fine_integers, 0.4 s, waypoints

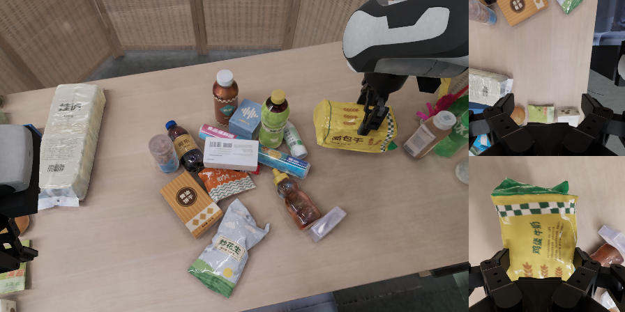R 485 -361 159, -14 9 -99, -91 38 16, 76. L 332 252 324, 1 2 -100, -100 -1 -1, 85. Camera 150 -1 770, 44 -9 -89, -21 -98 0
48456,-36134,15879,16942,-25573,-2289,7566,33220,25210,32377,-22191,21997,86,8498

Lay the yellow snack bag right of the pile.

56329,-38463,13914,19817,-23315,-1545,7563,33218,25210,32374,-22192,21998,87,8500
